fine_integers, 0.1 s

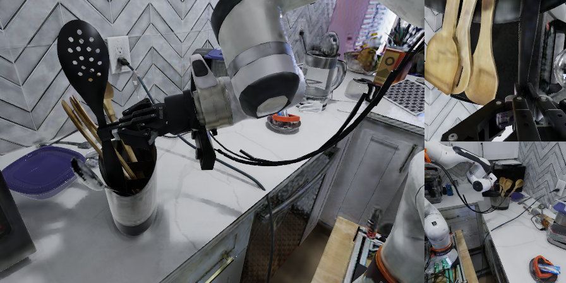R 527 294 245, 68 69 -26, -73 68 -10, 9. Camera 152 508 483, 48 -70 -53, -80 -60 6
52733,29367,24535,-8058,16734,4891,883

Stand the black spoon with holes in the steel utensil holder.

52611,29009,21817,-8253,16919,4701,2
